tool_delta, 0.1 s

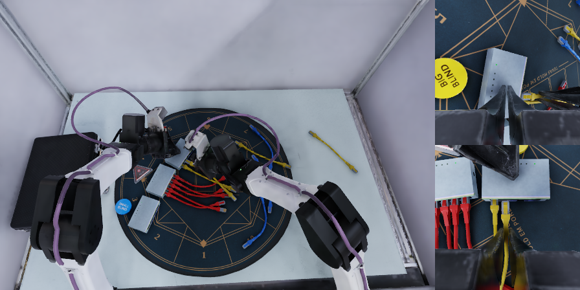R -50 799 350, -71 58 40, 50 0 87, 6. L -123 792 404, 56 64 52, 82 -51 -26, 0. Camera 837, 2 88 47, 100 -2 0

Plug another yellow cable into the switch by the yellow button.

R495499505500498500494 L473488503505490495500
